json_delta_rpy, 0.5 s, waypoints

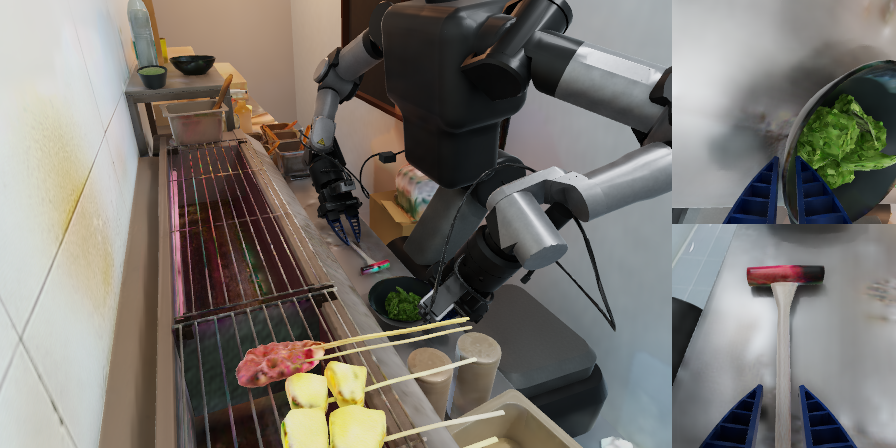R 190 -50 16, -7 79 -61, 100 8 -1, 25. L 168 306 43, 22 -41 -89, 42 -78 46, 12. Camera 552 832 583, -30 -83 -48, -94 34 -1

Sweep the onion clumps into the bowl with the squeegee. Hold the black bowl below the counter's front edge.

{"right": {"position": {"x": 0.8, "y": -19.7, "z": 65.1}, "rotation": {"roll": 0.5, "pitch": -0.1, "yaw": -0.1}, "grip": 0.30}, "left": {"position": {"x": -15.0, "y": 27.0, "z": 56.6}, "rotation": {"roll": 0.2, "pitch": 0.0, "yaw": -0.2}, "grip": 0.13}}
